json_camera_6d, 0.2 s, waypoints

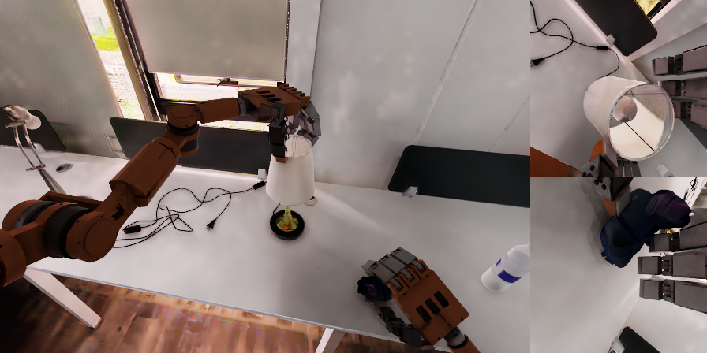R 339 337 743, -5 40 92, -27 88 -40, 46, tips -133 -48 135, -158 -113 126, -121 -131 128, -98 -157 116. L 61 -79 721, -9 88 47, 22 -44 87, 80, tips -128 41 142, -187 154 120, -156 178 123, -114 188 116. Base. Camera 786, 0 -75 -66
{"right": {"position": [0.339, 0.337, 0.743], "rotation": [0.961, 0.268, -0.062, -0.270, 0.877, -0.397], "gripper": 0.046, "thumb": [-0.133, -0.048, 0.135], "index": [-0.158, -0.113, 0.126], "middle": [-0.121, -0.131, 0.128], "ring": [-0.098, -0.157, 0.116]}, "left": {"position": [0.061, -0.079, 0.721], "rotation": [-0.971, -0.180, 0.156, 0.222, -0.441, 0.870], "gripper": 0.080, "thumb": [-0.128, 0.041, 0.142], "index": [-0.187, 0.154, 0.120], "middle": [-0.156, 0.178, 0.123], "ring": [-0.114, 0.188, 0.116]}, "base": [0.000, 0.000, 0.000]}

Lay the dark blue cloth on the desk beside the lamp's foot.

{"right": {"position": [0.339, 0.323, 0.732], "rotation": [0.960, 0.273, -0.064, -0.275, 0.877, -0.395], "gripper": 0.045, "thumb": [-0.133, -0.048, 0.135], "index": [-0.158, -0.113, 0.126], "middle": [-0.121, -0.131, 0.128], "ring": [-0.097, -0.156, 0.116]}, "left": {"position": [0.061, -0.079, 0.721], "rotation": [-0.969, -0.186, 0.164, 0.230, -0.432, 0.872], "gripper": 0.078, "thumb": [-0.128, 0.041, 0.143], "index": [-0.188, 0.155, 0.121], "middle": [-0.156, 0.178, 0.124], "ring": [-0.114, 0.187, 0.116]}, "base": [0.000, 0.000, 0.000]}
